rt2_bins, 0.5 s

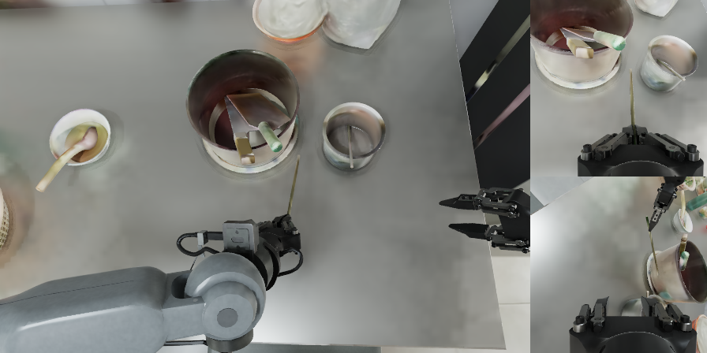R 474 -257 232, 26 66 -71, 63 44 64, 49. L 486 8 163, 55 -22 -81, -6 -97 23, 5. Camera 320 -7 878, 32 7 -94, 1 -100 -7

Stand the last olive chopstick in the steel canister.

0 128 128 128 128 128 128 116 153 93 144 122 146 135 255
